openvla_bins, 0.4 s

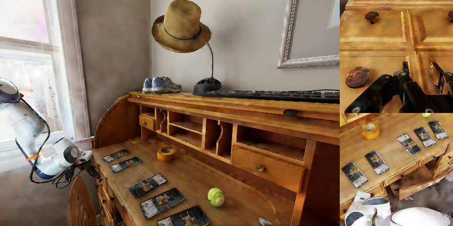R -485 423 933, 39 79 47, -63 -14 76, 33. Camera 638, 0 -98 -19

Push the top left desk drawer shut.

122 128 120 126 130 131 103
